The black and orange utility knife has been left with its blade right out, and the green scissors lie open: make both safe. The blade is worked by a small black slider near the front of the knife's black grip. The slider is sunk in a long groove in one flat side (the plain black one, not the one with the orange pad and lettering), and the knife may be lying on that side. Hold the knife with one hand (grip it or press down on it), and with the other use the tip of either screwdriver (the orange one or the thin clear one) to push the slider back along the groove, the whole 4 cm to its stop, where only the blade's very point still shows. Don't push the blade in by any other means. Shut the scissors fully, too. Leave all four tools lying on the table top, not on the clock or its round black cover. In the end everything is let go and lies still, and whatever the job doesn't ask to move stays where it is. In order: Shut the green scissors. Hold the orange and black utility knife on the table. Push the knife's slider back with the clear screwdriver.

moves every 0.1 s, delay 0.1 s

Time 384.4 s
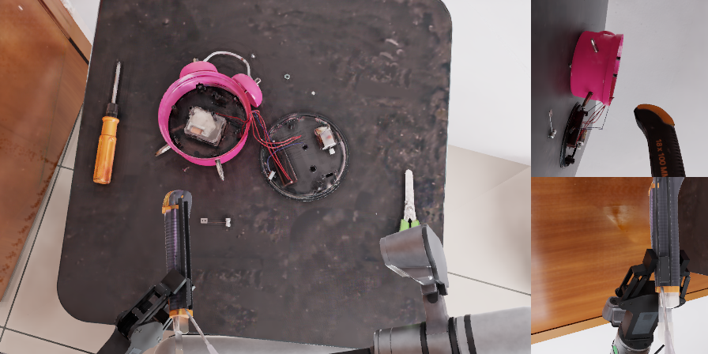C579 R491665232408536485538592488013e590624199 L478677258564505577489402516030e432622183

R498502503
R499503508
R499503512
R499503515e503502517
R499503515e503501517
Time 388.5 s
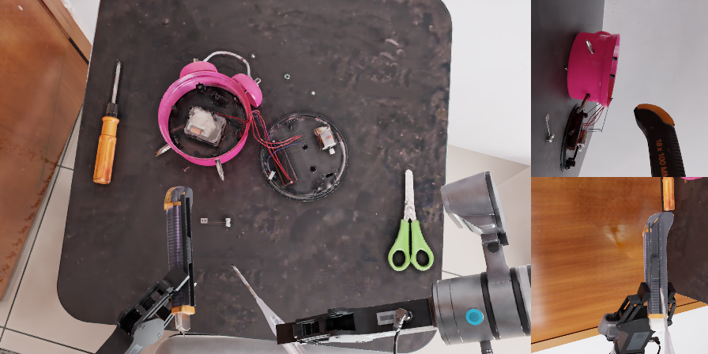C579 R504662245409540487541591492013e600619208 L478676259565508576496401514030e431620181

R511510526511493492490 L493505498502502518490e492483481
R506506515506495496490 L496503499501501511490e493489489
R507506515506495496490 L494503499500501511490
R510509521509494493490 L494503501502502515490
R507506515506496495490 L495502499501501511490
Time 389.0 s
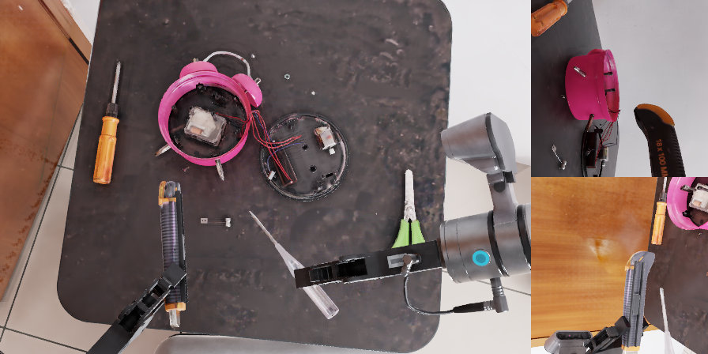C579 R509666259415552488551585511013e601618220 L476677260563522575522403510030e429613173

R507507515506496495490 L495503499501501511490
R509510522509495493490 L495503500502502515490
R507506516507496495490 L496502500501501511490
R507507515506495495490 L495504499501501511490
R510512522508494494490e493498518 L495505500502502515490
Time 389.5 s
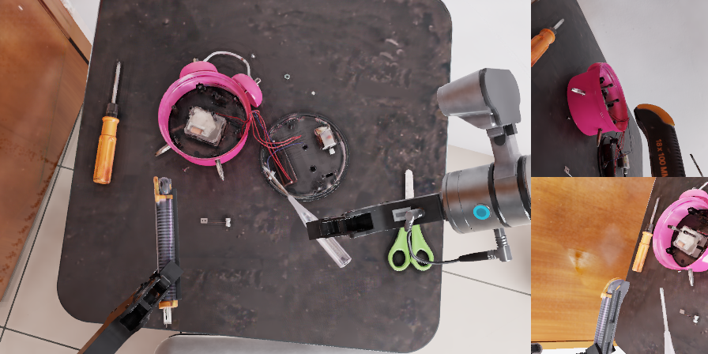C579 R513669271421561493558578525013e601616229 L474678261559532574543410505030e429608168

R507508515506496495490e494500512 L496502500501501510490
R505509512505496495490 L496504500501501511490
R508512520508494494490 L495506501502502516490
R506509515506496495490 L497504500501501510490
R506508515506496495490 L496506500501501510490
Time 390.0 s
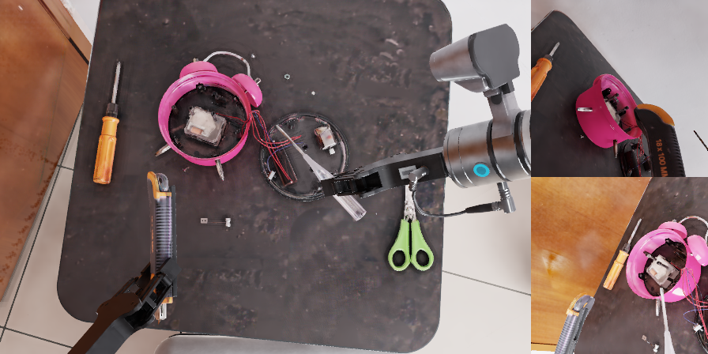C579 R517674283427569498563567539013e599614237 L473680262552542574563422500030e431605165

R509513522509495493490 L495508501502503515490
R507510516506497494490 L497504501501502510490
R506511515505496494490 L496505501501504510490
R509515521508495492490 L495508501501506514490e498500501
R506511516506497494490 L497506501501505510490e499501501
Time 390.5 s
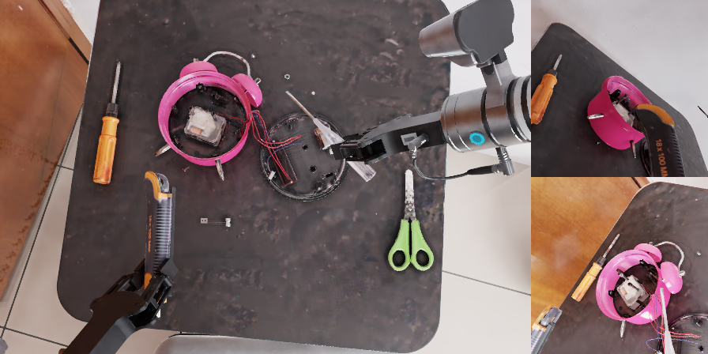C579 R522679296435576505567554552013e597612243 L471683262547551573578437494030e432604164

R505511514506496494490 L497507502501505510490
R508516521508495492490 L495510503501506513490
R506512515506496494490 L497507502501505510490
R505513514506496494490 L495508501501505510490
R507517520508496492490 L495511502502507513490
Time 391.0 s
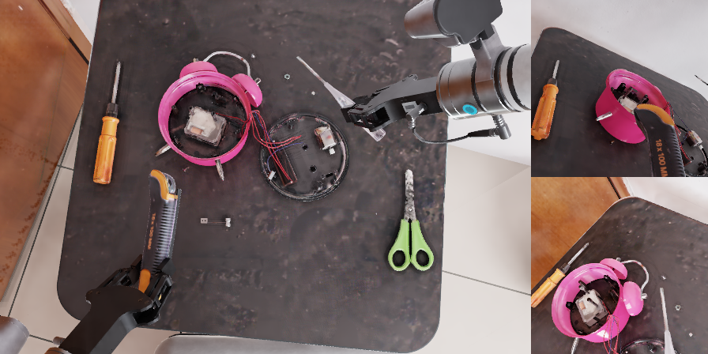C579 R525685307443581514569538562013e594611248 L469688263543558569587454485030e429604165

R505513516506497493490 L496508502501505510490
R505513515506496494490 L496508502501505510490
R508518521508495492490 L495512503502507514490
R506515515505497494490 L495509503502506511490
R504513515506497494490 L495508503502506511490
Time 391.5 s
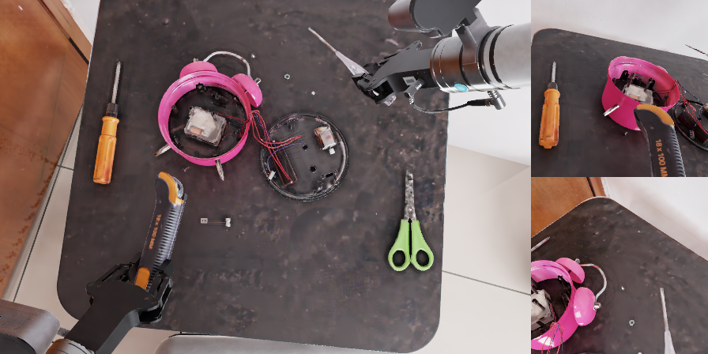C579 R530692320453585525570519569013e590611252 L467693264538564567593473474030e422605170

R507517521508496492490 L494511503501506514490
R505514515506496494490 L493508503502506512490e463501533
R503513513506497494490 L488510505501504511490e483503522
R505516515506497493490 L494512502501506512490
R504516513505496494490 L496510503501504509490
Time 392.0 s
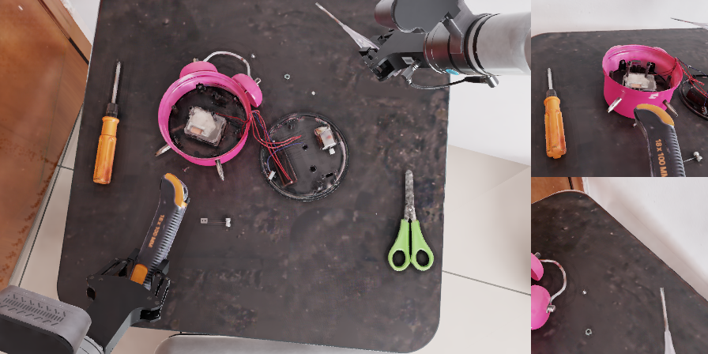C579 R534698332462585535568500573013e584611255 L465698265531569565593493463030e409607182

R500516505502497497490e485505502 L495511503501502505490
R498516498e486506500 L499512502
R497516494 L500511502
R497513495 L501509501
R497510495 L501507500
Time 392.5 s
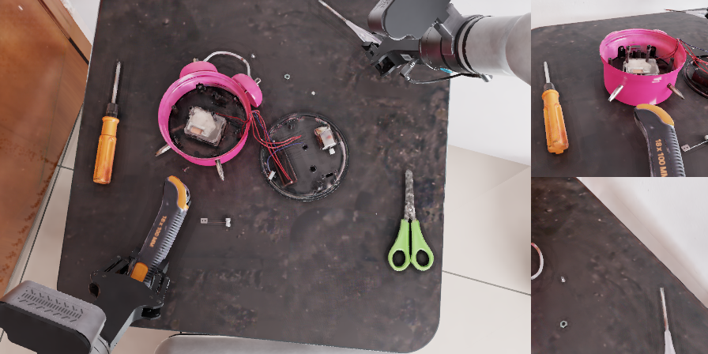C579 R535704336464585538566494575013e578612256 L464704265528571565592499460030e410610184

R497509495 L500506501
R497509494 L499506501
R497508494 L500506501
R497508494 L501506501
R497506495 L500504501
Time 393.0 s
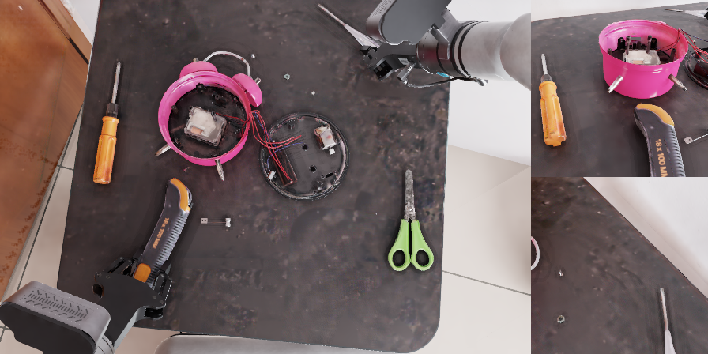C579 R535708336464585538566494575013e575613257 L464708265528571565592499460030e413612184

R496503494
R497502494
R498502494
R499503494
R499503494
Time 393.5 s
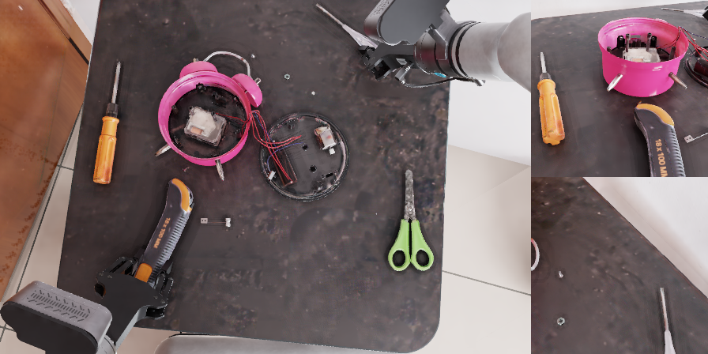C579 R535708336464585538566494575013e574612258 L464708265529571565592499460030e413612184

R499502495
R499501497
hold
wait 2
R500500499500500500509 L500499500500500501504
hold
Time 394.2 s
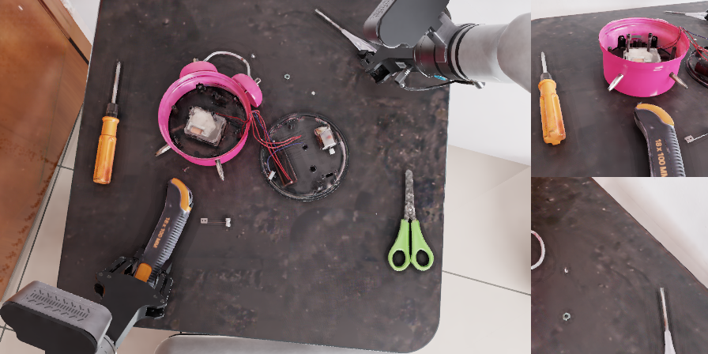C579 R534709335464586537565495576013e574612258 L464708266528571565592500460030e413612183

R500499500500500500514 L501499499500500499517
R500498501500500500510 L500499500500500500517
R501486500500500500513 L498488496500500501511
R502473499501500500507 L499475495
R509463496501500499505 L492472485
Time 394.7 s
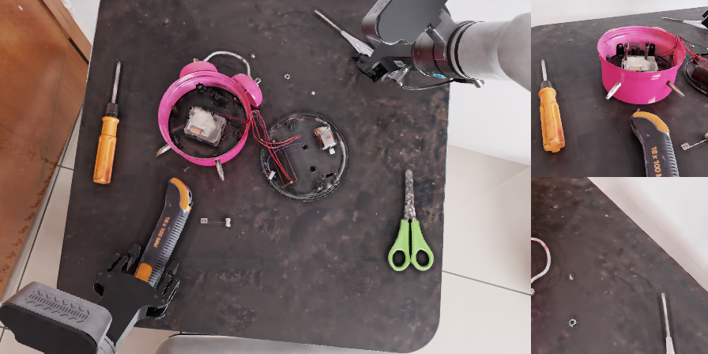C579 R533705334463585537566496575028e577612257 L465704265528570566592500461045e412609182

R516460492 L487473476
R518457492 L483474464
R517457491 L482473458
R512475495 L485482464499502502500
R507493499 L490489477499503503500
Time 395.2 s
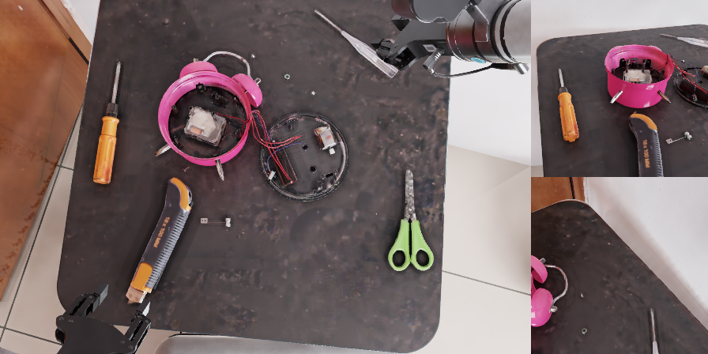C579 R538684330463585537566495575031e592609253 L459689252528570566593498463045e408593171

R503501499 L492491487e493484499
L495493489
L496494490
L496495493
L496496494
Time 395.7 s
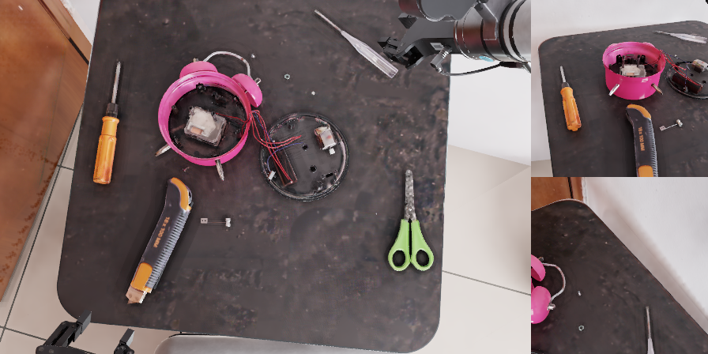C579 R539683330464586537566495575031e593608252 L456685245528571565592499461045e405585171

L497496494
L498496494
L497496494
L498497496
L499499499
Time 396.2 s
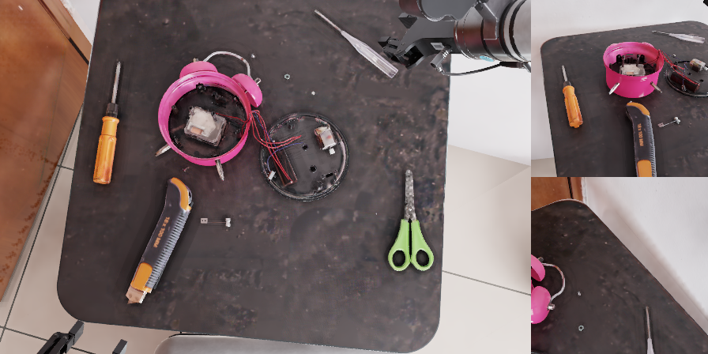C579 R539683330464586537566495575031e593608252 L455684243528571565592499461045e403582171

hold
hold
hold
hold
hold
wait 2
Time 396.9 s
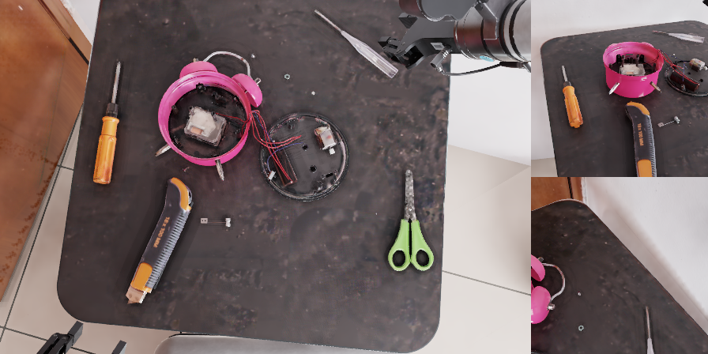C579 R539683330464586537566495575031e593608252 L455683243528571565592500461045e403582171

hold
hold
hold
hold
hold
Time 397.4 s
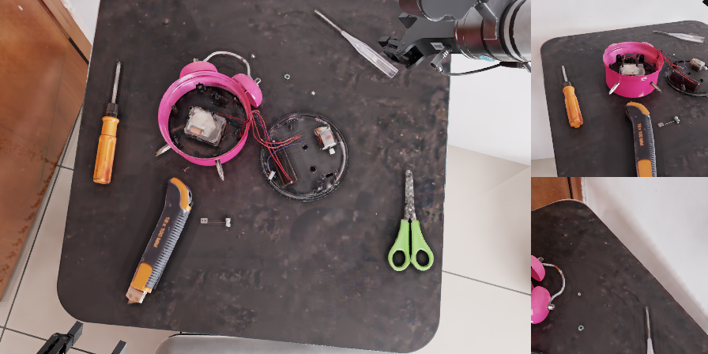C579 R539683330464586537566495575031e593608252 L455683243528571565592500461045e403582171

hold
hold
hold
hold
hold
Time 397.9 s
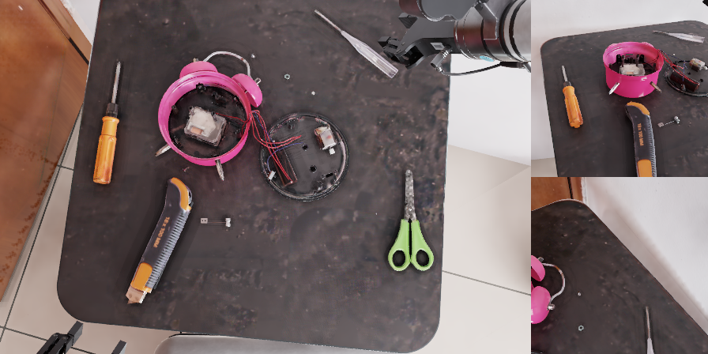C579 R539683330464586537566495575031e593608252 L455683243528571565592500461045e403582171

done
